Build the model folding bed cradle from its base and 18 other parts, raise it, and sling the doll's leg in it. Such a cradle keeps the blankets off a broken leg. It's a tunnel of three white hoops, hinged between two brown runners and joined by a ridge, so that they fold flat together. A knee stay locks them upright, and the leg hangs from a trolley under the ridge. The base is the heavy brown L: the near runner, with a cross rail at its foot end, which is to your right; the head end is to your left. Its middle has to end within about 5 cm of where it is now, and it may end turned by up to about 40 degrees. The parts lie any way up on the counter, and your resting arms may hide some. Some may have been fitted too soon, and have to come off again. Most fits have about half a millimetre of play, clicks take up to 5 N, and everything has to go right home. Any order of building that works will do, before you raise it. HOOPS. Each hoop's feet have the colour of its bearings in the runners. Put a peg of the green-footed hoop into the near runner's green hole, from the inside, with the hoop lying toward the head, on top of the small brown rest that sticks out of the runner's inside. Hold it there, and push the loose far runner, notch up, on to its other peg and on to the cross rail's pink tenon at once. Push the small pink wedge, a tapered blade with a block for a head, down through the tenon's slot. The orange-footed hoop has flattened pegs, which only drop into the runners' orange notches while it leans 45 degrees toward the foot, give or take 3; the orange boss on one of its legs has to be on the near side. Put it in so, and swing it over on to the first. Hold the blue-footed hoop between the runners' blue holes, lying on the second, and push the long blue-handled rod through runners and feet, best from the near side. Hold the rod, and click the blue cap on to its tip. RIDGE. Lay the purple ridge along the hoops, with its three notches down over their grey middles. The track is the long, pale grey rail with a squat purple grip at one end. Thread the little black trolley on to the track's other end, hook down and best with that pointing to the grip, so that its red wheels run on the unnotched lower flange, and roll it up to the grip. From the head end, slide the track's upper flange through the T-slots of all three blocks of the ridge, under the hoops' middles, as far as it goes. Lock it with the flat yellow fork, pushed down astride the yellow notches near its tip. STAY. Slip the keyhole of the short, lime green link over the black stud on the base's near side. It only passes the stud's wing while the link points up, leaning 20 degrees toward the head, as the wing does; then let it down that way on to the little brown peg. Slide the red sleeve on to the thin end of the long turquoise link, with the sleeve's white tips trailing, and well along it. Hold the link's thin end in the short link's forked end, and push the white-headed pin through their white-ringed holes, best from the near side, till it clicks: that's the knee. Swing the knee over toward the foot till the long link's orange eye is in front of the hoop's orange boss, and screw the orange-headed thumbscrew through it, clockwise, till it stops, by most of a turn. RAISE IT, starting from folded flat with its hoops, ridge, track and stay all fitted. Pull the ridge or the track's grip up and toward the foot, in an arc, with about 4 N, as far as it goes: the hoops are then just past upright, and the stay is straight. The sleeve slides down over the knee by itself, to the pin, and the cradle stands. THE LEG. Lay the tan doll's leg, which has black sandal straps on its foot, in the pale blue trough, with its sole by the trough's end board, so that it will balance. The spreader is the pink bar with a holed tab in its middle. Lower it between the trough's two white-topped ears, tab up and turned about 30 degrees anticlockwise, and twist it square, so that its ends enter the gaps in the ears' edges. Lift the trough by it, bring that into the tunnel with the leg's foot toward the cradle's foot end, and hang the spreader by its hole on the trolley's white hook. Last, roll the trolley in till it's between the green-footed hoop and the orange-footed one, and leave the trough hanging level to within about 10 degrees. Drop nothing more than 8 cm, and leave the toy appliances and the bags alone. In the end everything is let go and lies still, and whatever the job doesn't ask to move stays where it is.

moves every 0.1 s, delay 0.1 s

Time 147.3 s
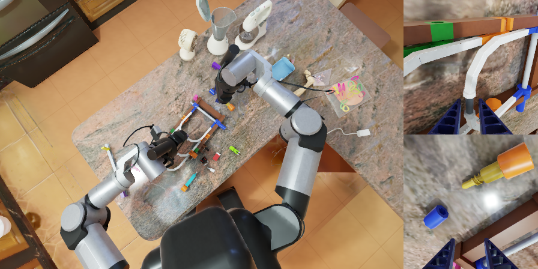C580 R517727334485599502512504401033e572649283 L484729289534584543553445565022e411672216

R496499510499519501500
R496499510500519501500
R496499511500519501500
R495499510499518501500
R495499511499519502500
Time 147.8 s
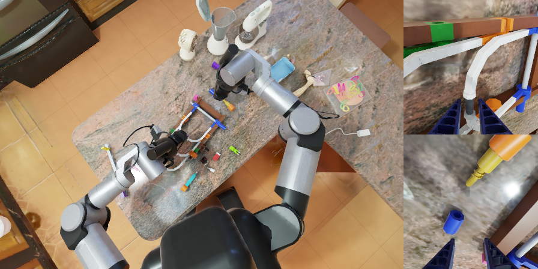C580 R516728340485599506476502403033e571649284 L484729289534584543553445565022e411672216

R496499510499517501500e495505501
R497499508499514501500e495505501
R496500505499512502500
R498500506500512501500
R497500506499512500500
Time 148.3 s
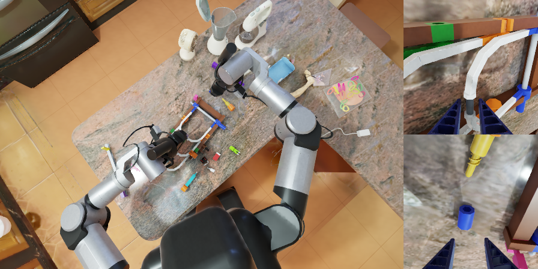C580 R515727344485598509450500413033e569651284 L484729289534584543553445565022e411672216

R496500506499511500500
R497499505500508501500
R499499502
hold
hold
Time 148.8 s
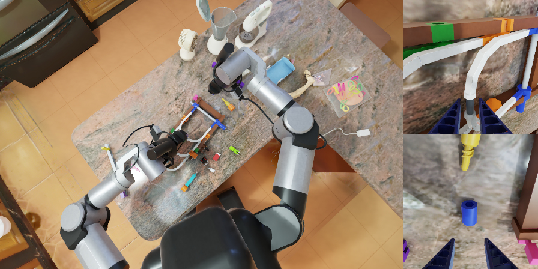C580 R514727346486598510439499421033e567651284 L484729289534584543553445565022e411672216

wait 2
R499510501
R498518501
R498521499500499499500
R499516500
R499513500
